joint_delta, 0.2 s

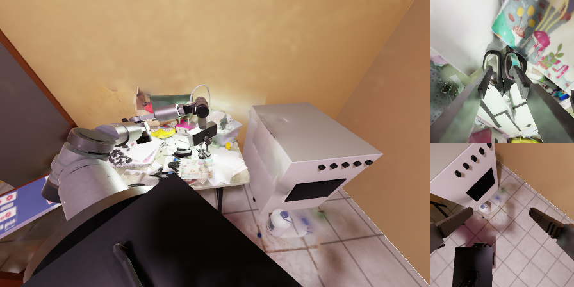R joints 166 -87 -75 -93 -13 137 -22, 597 -381 274, 50 0 -87, -1 -100 0, 92. L joints -134 -45 139 -99 -60 98 59, 521 468 43, 0 0 -100, -99 16 0, 32. Torso joints 584. Base. Head 42 42. Camera 128 40 620, 56 49 -66, 66 -75 0

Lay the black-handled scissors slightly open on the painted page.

L501500501501503499500498 E499500
